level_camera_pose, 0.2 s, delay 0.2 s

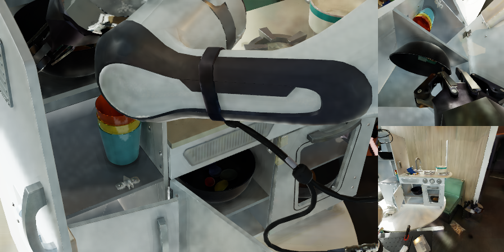R -204 455 686, -57 71 42, -45 16 -88, 40. Camera 670, 0 65 76, 100 0 0
R449614421443571542455516412040

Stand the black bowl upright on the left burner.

R446615425443569544455518413040
